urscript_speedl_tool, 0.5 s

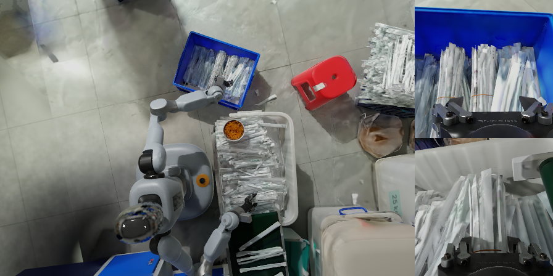R 247 1594 -387, 61 74 27, 17 22 -96, 53. L 55 1747 424, 25 81 54, 94 -7 -33, 88. Camera 2004, -4 100 0, 100 4 0

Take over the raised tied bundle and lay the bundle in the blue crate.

speedl(in_tool([0.013, -0.007, -0.014, 0.00, 0.00, -0.01]), a=5) # right
rq_move(226) # right
speedl(in_tool([0.094, 0.098, -0.248, -0.35, 0.18, -0.03]), a=5) # left
rq_move(29) # left
